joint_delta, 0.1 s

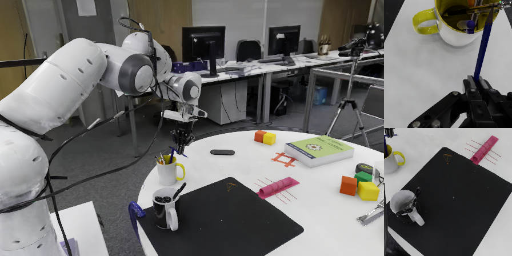R joints 22 54 16 -71 -10 104 10, 550 367 83, -30 -14 -94, -46 89 1, 7. Camera 123 -586 615, 42 82 -37, 88 -47 -3

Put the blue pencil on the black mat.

R500464506510504443500494
